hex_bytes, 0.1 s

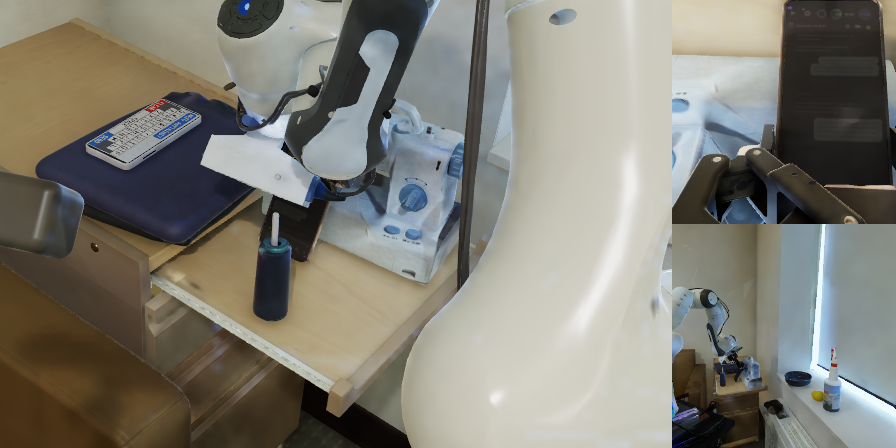R 40 673 954, 22 87 45, -88 -2 48, 76. Camera 735, 7 62 79, 99 -11 0

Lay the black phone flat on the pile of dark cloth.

7E980577C800800800928
